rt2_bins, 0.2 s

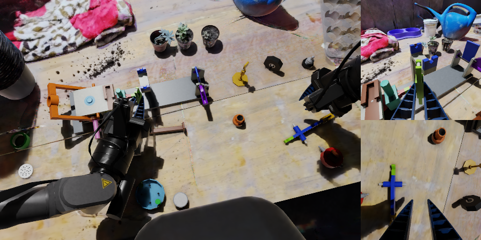R 362 -401 87, 7 31 -95, 93 33 18, 26. L 463 40 89, 86 -43 -27, -45 -90 2, 12. Camera 144 -7 841, 30 -6 -95, -21 -98 0

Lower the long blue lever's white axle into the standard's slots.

0 115 110 119 123 141 124 188 141 130 123 128 128 127 255
